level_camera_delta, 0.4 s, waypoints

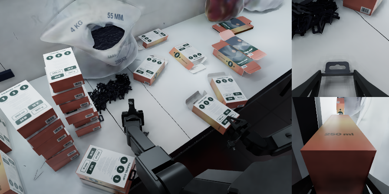R 392 804 538, -60 1 80, 0 -100 1, 55. L -71 805 593, -8 52 85, 100 -1 10, 51. Camera 832, 0 75 66, 100 1 0

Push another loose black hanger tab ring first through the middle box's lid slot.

R481360522491453505495 L537359446502531489497
